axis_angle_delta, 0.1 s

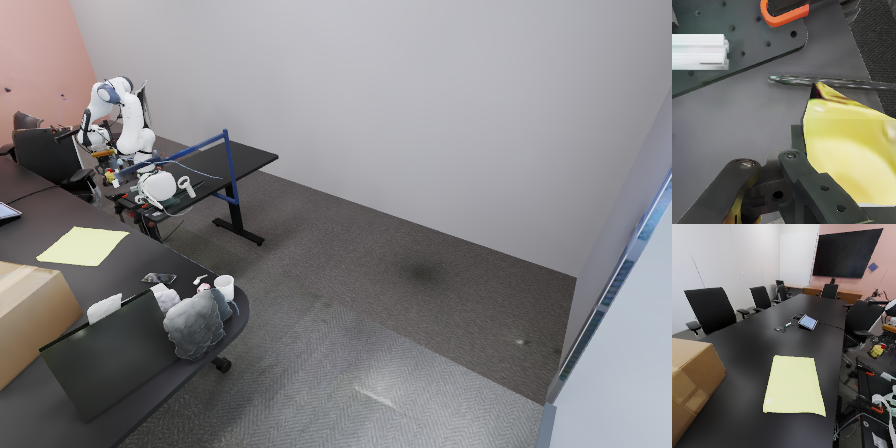R 144 -218 111, 13 37 -92, 95 -32 0, 52. Camera 1096 2337 1281, -67 -48 -56, -58 81 0

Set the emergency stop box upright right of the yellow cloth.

position: 8.5 2.8 1.0; rotation: -0.79 0.40 -0.47 0.6; gripper: 1.3
